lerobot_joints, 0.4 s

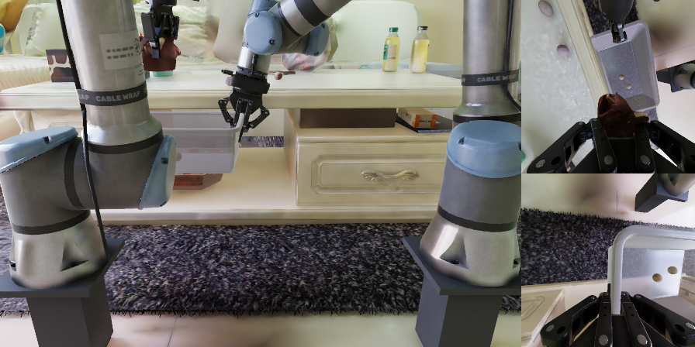R joints -31 -98 -115 -45 97 -122, 364 64 -108, 0 24 -97, -2 97 24, 12. L joints -88 -81 -97 -90 95 109, 439 255 90, 3 9 -100, -96 29 0, 50. Camera -559 3 121, 94 0 -34, 0 -100 -1
{"right_j1.pos": -30.8, "right_j2.pos": -98.1, "right_j3.pos": -114.7, "right_j4.pos": -45.2, "right_j5.pos": 97.1, "right_j6.pos": -121.6, "right_grip.pos": 13, "left_j1.pos": -88.1, "left_j2.pos": -81.2, "left_j3.pos": -97.2, "left_j4.pos": -89.9, "left_j5.pos": 94.9, "left_j6.pos": 108.8, "left_grip.pos": 57}

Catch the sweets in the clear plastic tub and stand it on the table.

{"right_j1.pos": -42.5, "right_j2.pos": -85.1, "right_j3.pos": -127.5, "right_j4.pos": -47.0, "right_j5.pos": 99.3, "right_j6.pos": -133.1, "right_grip.pos": 0, "left_j1.pos": -88.1, "left_j2.pos": -81.2, "left_j3.pos": -97.1, "left_j4.pos": -90.0, "left_j5.pos": 94.9, "left_j6.pos": 108.8, "left_grip.pos": 12}
